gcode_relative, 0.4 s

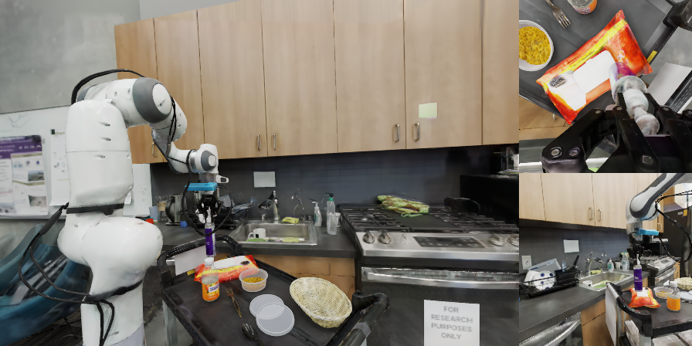R 467 217 251, -6 -1 -100, -34 94 1, 28. Camera -176 -538 495, 81 58 -4, 58 -81 -5

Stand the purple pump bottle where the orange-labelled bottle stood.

G91 G1 X-48.0 Y3.8 Z0.1 A-0.3 B0.4 C0.2 S0.0
